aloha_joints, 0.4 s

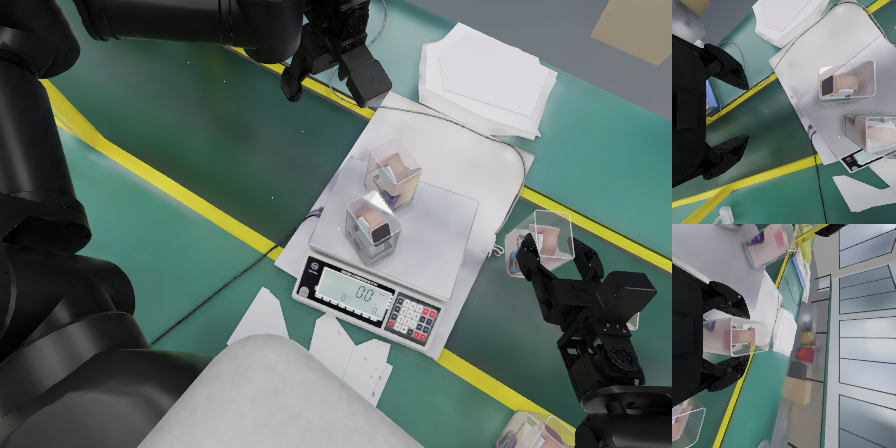R joints -56 -42 73 -94 -62 15 -2, 596 -4 200, 63 66 -42, 73 -69 1, 67. L joints -111 77 -113 -112 -10 31 -89, 430 447 273, 1 21 -98, -99 11 1, 84. Camera 154 34 884, 22 29 -93, 80 -61 0
[-1.940, 1.343, -1.975, -1.955, -0.174, 0.534, -1.549, 0.91, -0.970, -0.728, 1.273, -1.639, -1.080, 0.264, -0.041, 0.72]

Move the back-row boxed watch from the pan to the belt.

[-1.940, 1.343, -1.975, -1.955, -0.174, 0.534, -1.549, 0.90, -0.882, -0.715, 1.271, -1.569, -1.067, 0.183, -0.135, 0.57]
